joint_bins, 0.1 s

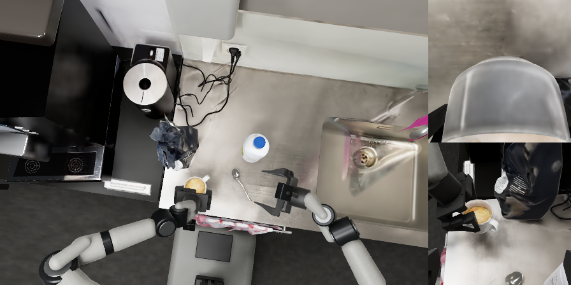R joints -27 90 -19 -136 64 8 -49, 401 -95 466, 13 89 -43, 99 -13 3, 89. L joints -57 64 -81 -132 -72 -12 -59, 369 110 258, 46 0 -89, -1 100 0, 79. Camera 350 40 1465, 16 2 -99, 15 -99 0

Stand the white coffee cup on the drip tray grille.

128 128 128 128 128 128 128 253 123 139 128 123 131 126 133 170
